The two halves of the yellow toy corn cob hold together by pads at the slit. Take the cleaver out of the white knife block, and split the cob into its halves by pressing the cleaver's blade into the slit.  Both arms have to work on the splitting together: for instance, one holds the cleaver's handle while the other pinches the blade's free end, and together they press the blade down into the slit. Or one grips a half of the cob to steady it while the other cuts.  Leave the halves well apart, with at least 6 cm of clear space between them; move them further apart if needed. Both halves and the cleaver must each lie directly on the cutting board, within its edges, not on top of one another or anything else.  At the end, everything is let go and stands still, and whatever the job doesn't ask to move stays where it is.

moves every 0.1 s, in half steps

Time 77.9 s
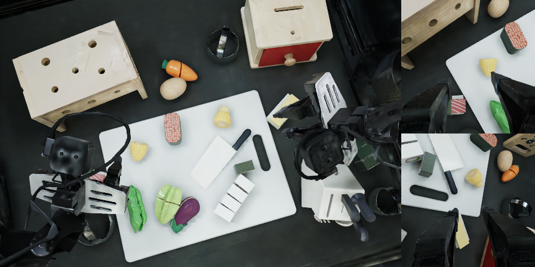C578 R535650283434574511456450575029 L456654270512574566598501481052

done
